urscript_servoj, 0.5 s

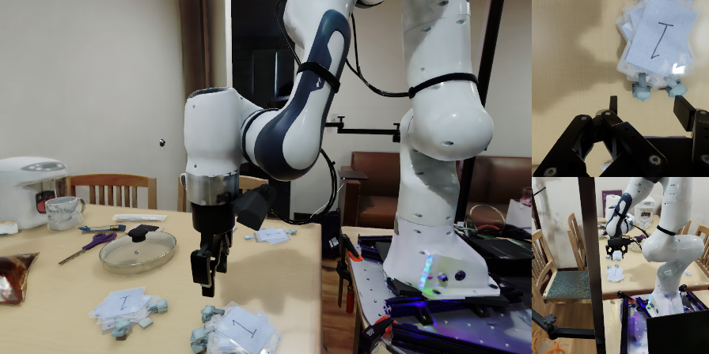R joints -4 10 26 -146 -18 155 40, 421 177 108, 4 -5 -100, 2 100 -5, 66. Camera 257 609 417, 16 -96 -23, -99 -16 1
servoj([-0.0638, 0.1659, 0.4466, -2.5474, -0.3152, 2.7026, 0.7009])
rq_move(65)

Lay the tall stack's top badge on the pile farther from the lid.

servoj([0.0723, 0.3220, 0.2550, -2.5162, -0.6937, 2.8885, 0.8906])
rq_move(160)
